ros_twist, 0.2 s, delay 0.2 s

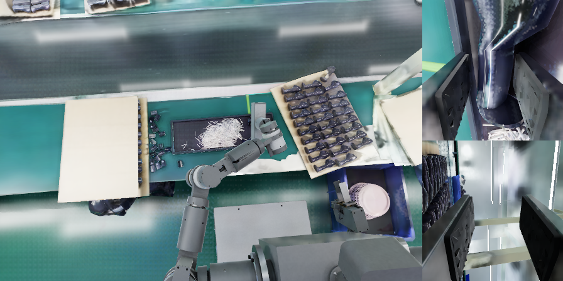R 244 -209 107, 95 21 25, -25 0 97, 31. L 560 73 22, 41 -2 -91, -91 5 -41, 28. Camera 168 293 1139, 27 -2 -96, -8 -100 0

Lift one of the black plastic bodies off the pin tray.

right_twist: {linear: {x: 0.000, y: 0.000, z: 0.000}, angular: {x: 0.00, y: 0.00, z: 0.00}}
right_gripper: {position: 0.029}
left_twist: {linear: {x: -0.004, y: 0.000, z: 0.000}, angular: {x: 0.00, y: 0.00, z: 0.00}}
left_gripper: {position: 0.000}
